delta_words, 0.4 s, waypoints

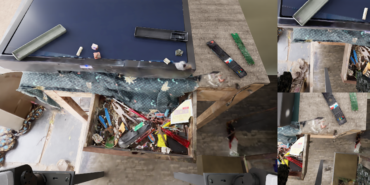R 350 252 220, -2 89 45, 100 2 2, 82. L -350 256 227, 1 89 45, 100 0 -1, 76. Camera 552, 0 90 43, 100 0 0

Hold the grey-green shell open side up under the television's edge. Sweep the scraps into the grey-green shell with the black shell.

R left 46 down 38 away 58 tipaway 3 ccw 21 tipleft 1 close 14 L left 37 down 67 away 58 tipnear 8 ccw 22 tipright 3 close 50
